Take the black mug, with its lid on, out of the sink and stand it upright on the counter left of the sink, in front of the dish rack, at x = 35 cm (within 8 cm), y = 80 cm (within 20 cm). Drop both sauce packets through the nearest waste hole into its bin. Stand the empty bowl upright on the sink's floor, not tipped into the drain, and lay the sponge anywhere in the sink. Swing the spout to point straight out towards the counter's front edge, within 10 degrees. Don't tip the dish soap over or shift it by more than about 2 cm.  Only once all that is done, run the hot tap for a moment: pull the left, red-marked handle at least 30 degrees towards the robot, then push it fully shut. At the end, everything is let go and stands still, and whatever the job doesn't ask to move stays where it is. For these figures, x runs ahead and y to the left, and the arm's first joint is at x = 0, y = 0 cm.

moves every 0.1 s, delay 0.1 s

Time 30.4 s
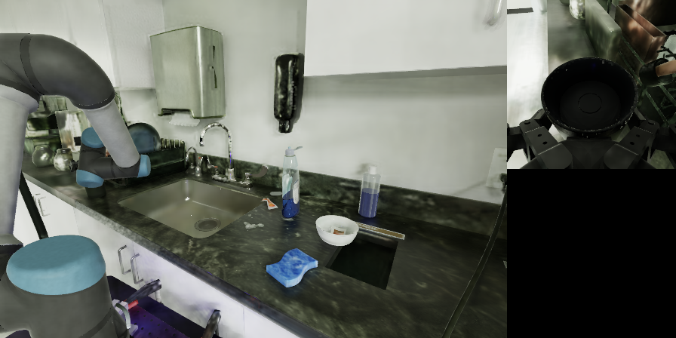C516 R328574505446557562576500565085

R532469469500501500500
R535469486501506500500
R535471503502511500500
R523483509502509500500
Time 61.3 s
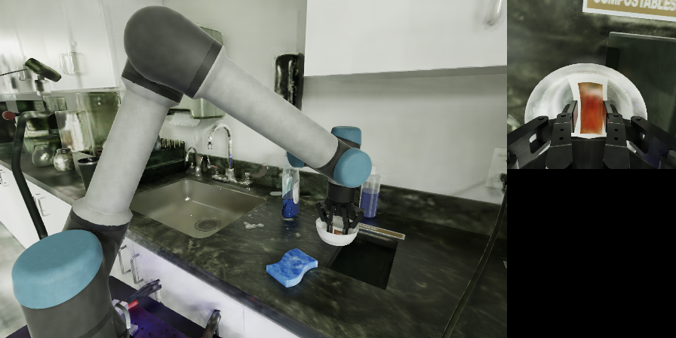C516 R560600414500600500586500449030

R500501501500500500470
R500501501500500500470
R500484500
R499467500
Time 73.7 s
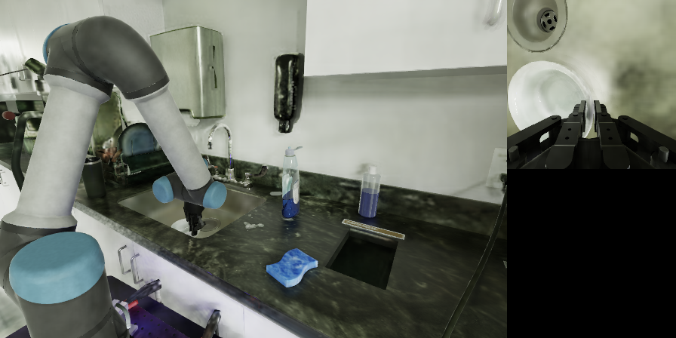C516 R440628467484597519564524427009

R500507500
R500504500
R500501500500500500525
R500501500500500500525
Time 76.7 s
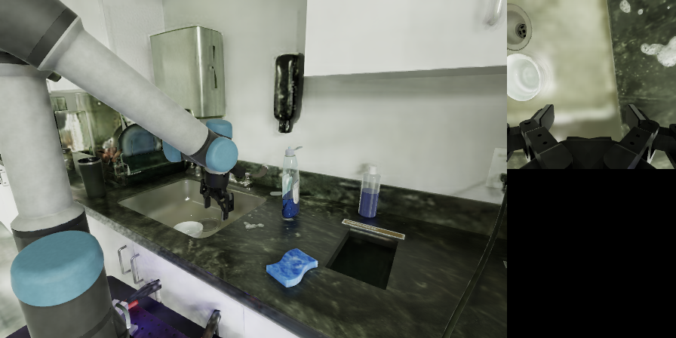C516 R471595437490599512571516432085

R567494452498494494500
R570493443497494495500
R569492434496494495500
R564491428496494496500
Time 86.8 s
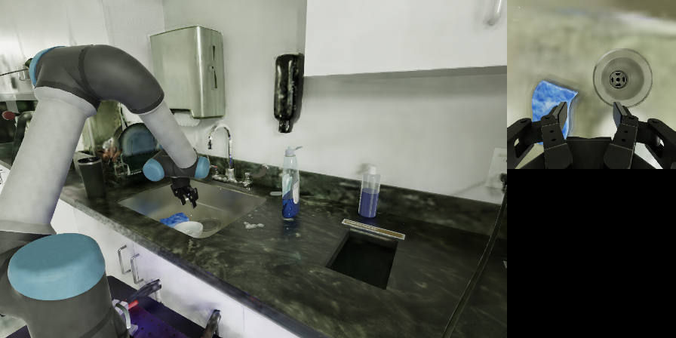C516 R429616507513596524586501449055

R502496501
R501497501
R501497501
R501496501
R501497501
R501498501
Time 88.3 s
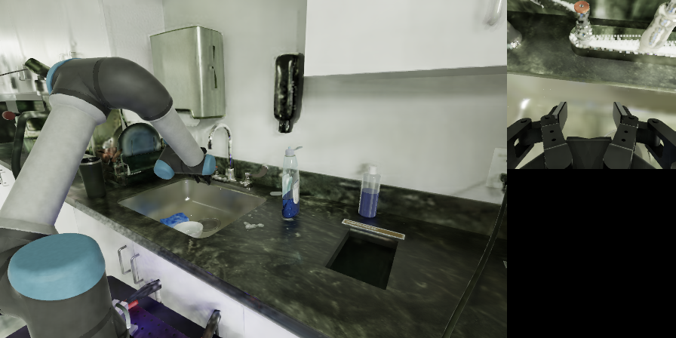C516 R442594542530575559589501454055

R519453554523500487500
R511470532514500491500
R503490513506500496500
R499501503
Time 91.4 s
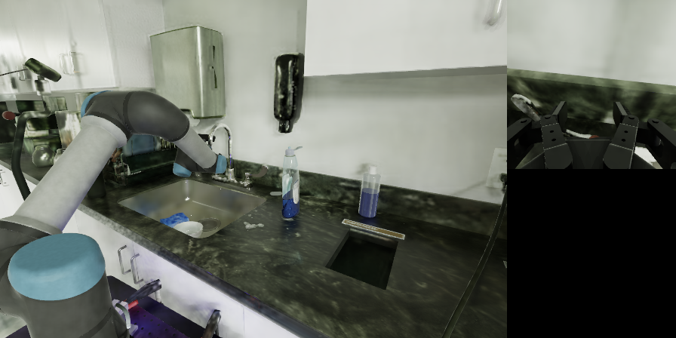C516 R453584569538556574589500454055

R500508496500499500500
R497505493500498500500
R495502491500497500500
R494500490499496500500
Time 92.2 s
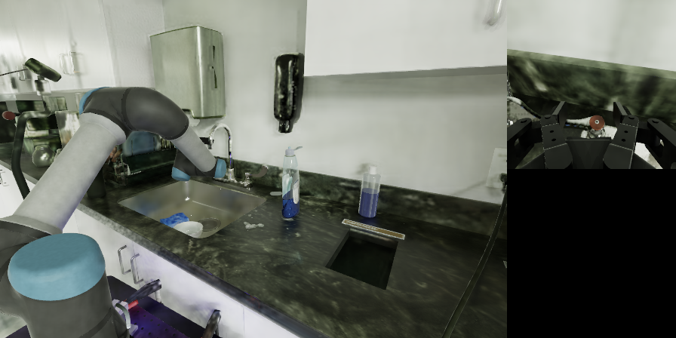C516 R450586564532556576592500461055

R501500495
R500496492
R497491486
R495487482
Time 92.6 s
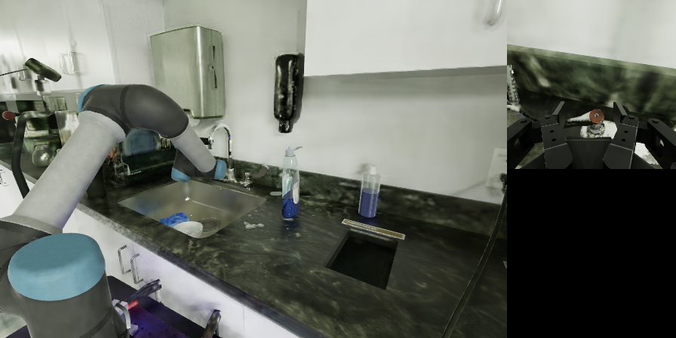C516 R449585561531556577593500463055

R494486482
R493485482
R493484483
R496488489
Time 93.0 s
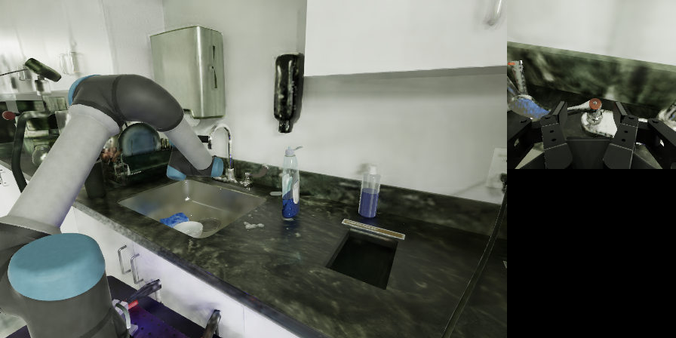C516 R446582555531557577593500463055

R499492495
R500495499
R500495499
R501495500
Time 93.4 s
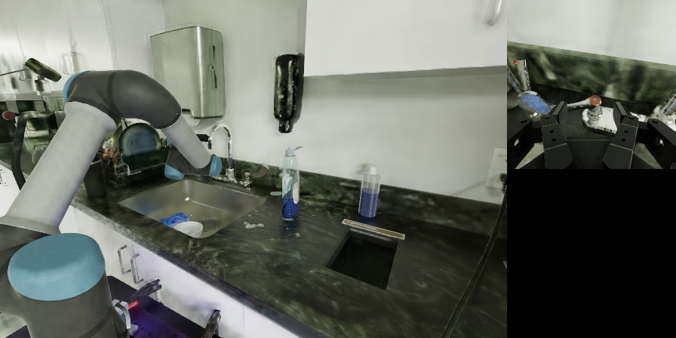C516 R446581554531556577593500463055

R501497500
hold
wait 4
R496501501500498500500
R491502503500496500500
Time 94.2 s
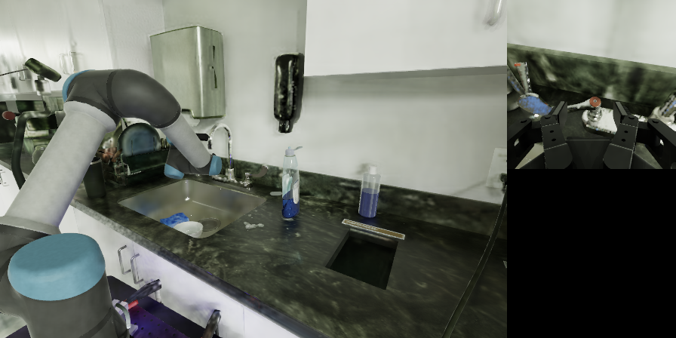C516 R446580554531556577593500463055

R488503504500494500500
R487504504500493500500
R487505504500493500500
R487507504499493500500
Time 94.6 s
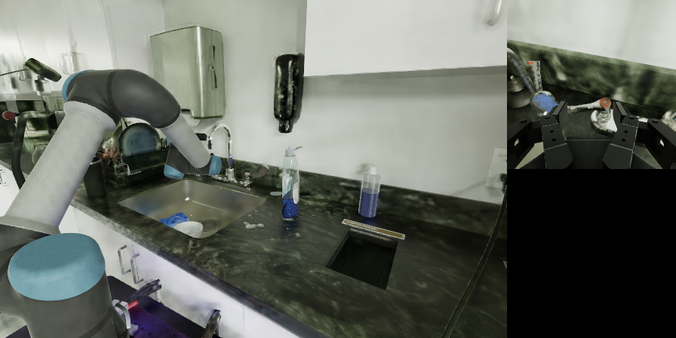C516 R441579555524555580596500471055

R487508505499494500500
R487509506499494500500
R491508509500495500500
R494506511500496500500
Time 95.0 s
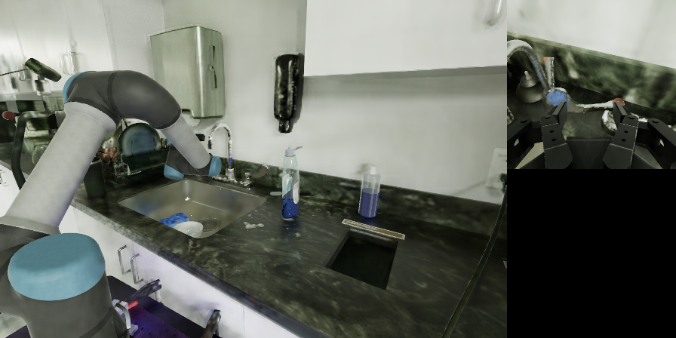C516 R437581557519556581597500477055

R497505513
R500504514
R501505514
R501505514
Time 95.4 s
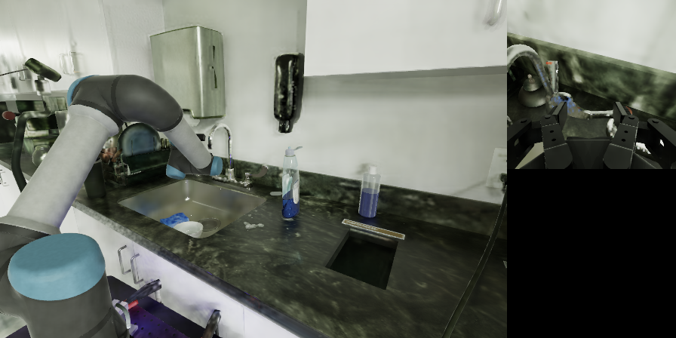C516 R438581561518555581598500479055

R502505513
R503505512
R502505508
R502505507
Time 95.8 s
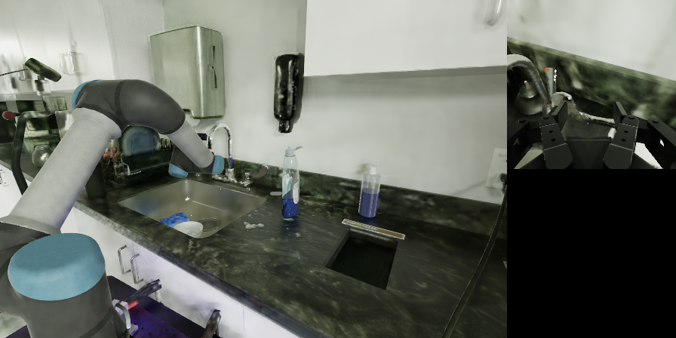C516 R439581565518555581598500479055

R503505508
R504505509
R504505508
R504504506
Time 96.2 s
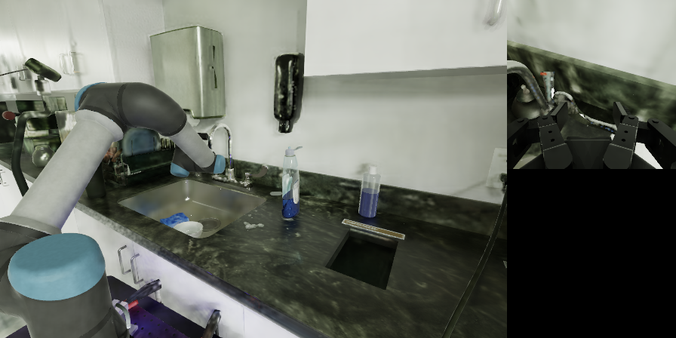C516 R440581568518555581598500479055

R504504506
R504504506
R503505504
R503505504
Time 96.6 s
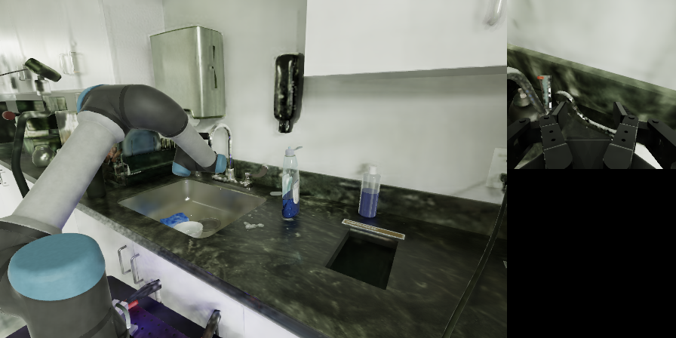C516 R441581570518555581598500479055

R504505503
R504505504
R504505503
R504505504
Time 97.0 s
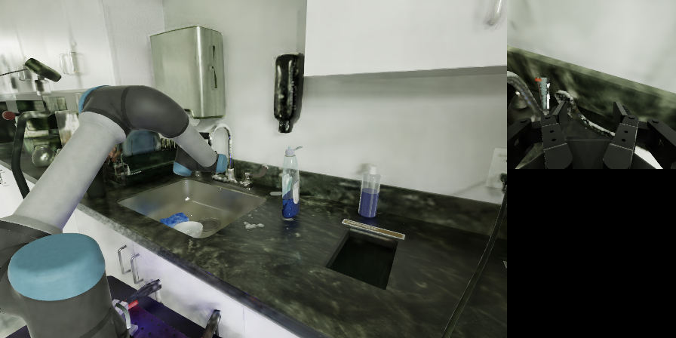C516 R441581570517555581598500479055

R503505503
R503505503
R503505502
R503505502
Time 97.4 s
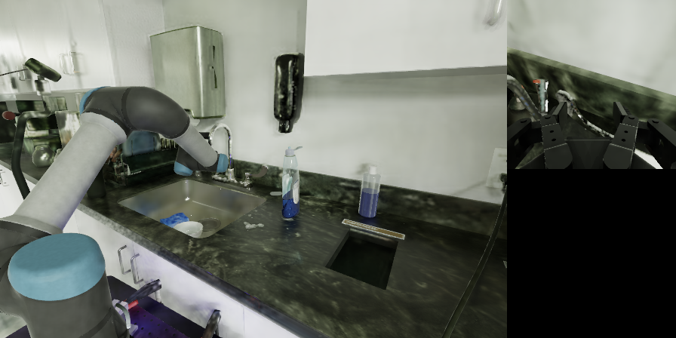C516 R442581571517555581598500479055

R503505502
R504505503
R503504503
R503504502
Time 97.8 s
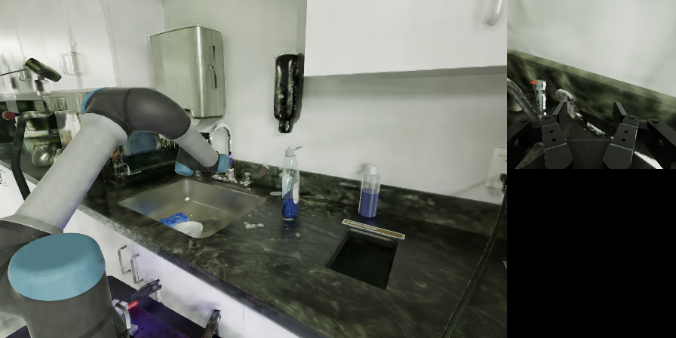C516 R443581572517555581598500479055

R503504502
R503504502
R503504502
R502503501
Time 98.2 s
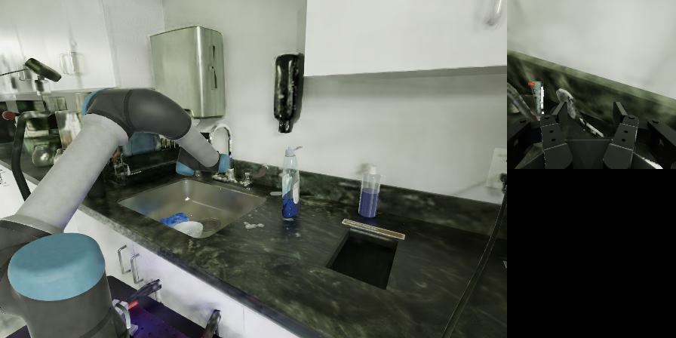C516 R443581573517555581598500479055

R502503501
R502503501
R502503501
R503503500
R503503500
R503503500
R503503500
R501502494
R495501477499503500500
R489498455499504500500
R483495437500505500500
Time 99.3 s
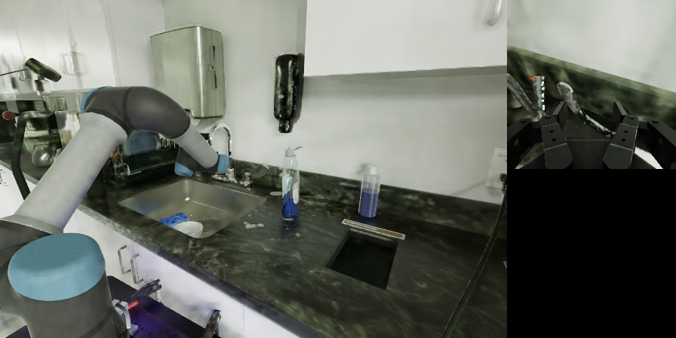C516 R442582565519557580597500477055

R480494430501504500500
R480495434500504500500
R486496453
R492497478
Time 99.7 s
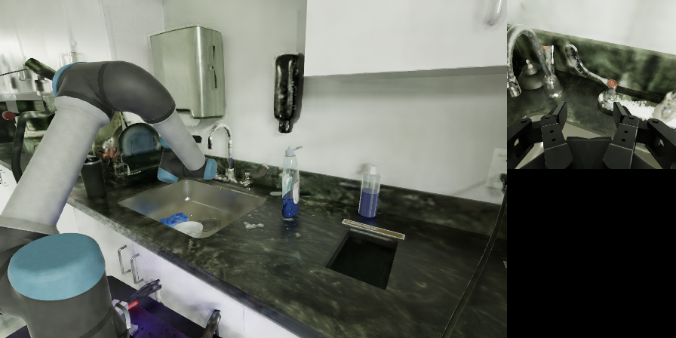C516 R436580542523557579596500472055

R497499495
R498499500
R498499500
R498499500
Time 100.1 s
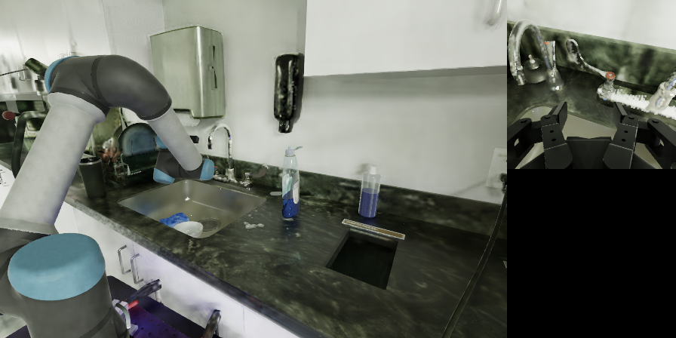C516 R435580541523557579596500472055

hold
hold
hold
hold
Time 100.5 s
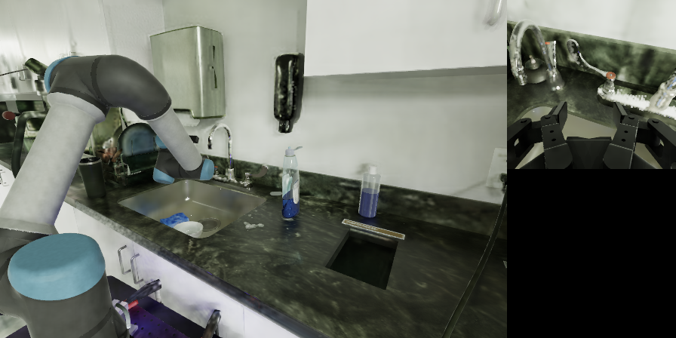C516 R435580541523556579596500472055

hold
hold
hold
hold
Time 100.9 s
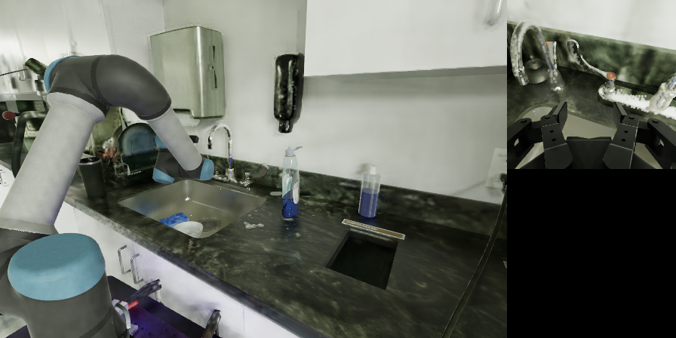C516 R435580541523556579596500472055

hold
hold
hold
hold
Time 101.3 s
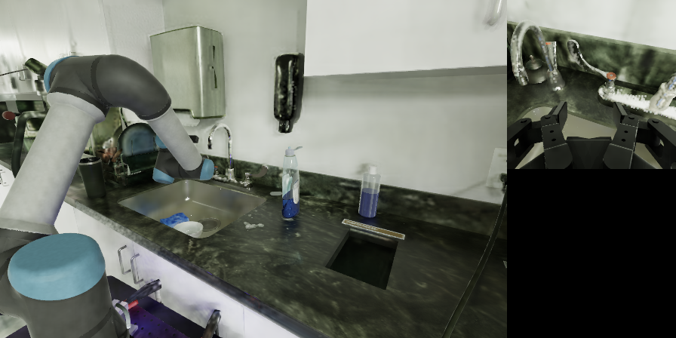C516 R435580541523556579596500472055

done
